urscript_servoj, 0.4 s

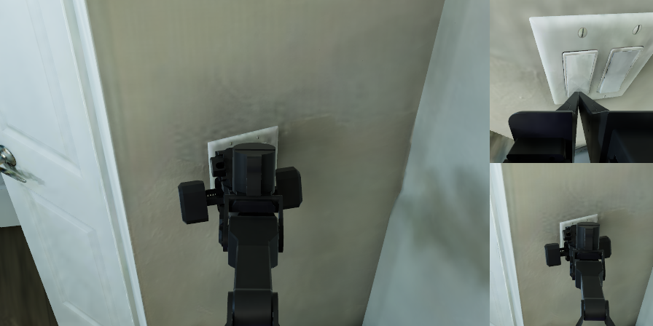R joints 0 117 88 1 -11 -6, 592 35 167, 87 20 -45, 22 -98 0, 0. Camera -120 1 885, 73 2 -69, 2 -100 0
servoj([0.0039, 2.0334, 1.5392, 0.0161, -0.1929, -0.1046])
rq_move(255)

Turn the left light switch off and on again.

servoj([0.0060, 2.0469, 1.5541, 0.0132, -0.1869, -0.0997])
